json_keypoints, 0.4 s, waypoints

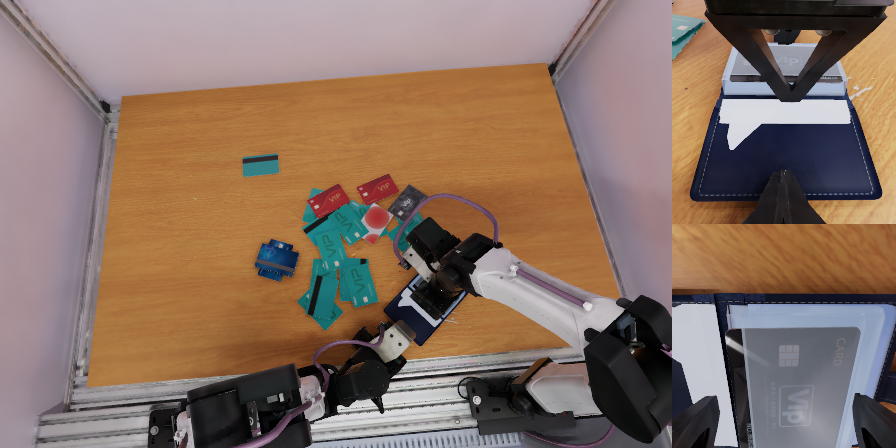R 208 -174 25, -1 -2 -100, 65 -76 1, 69. L 144 -90 16, 57 -70 -43, -77 -63 1, 0. Camera 68 32 864, 34 -1 -94, -9 -100 -2
{"right": {"points": [209.1, -172.1, 144.7, 179.2, -140.2, 24.4, 237.6, -207.7, 25.1]}, "left": {"points": [76.1, -5.8, 67.4, 136.5, -96.5, 16.1, 152.0, -83.8, 15.9]}}

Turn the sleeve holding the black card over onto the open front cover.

{"right": {"points": [205.4, -168.7, 146.9, 173.5, -129.6, 29.2, 229.4, -199.8, 25.0]}, "left": {"points": [73.7, -3.8, 59.0, 133.6, -92.7, 4.1, 149.1, -80.0, 4.2]}}
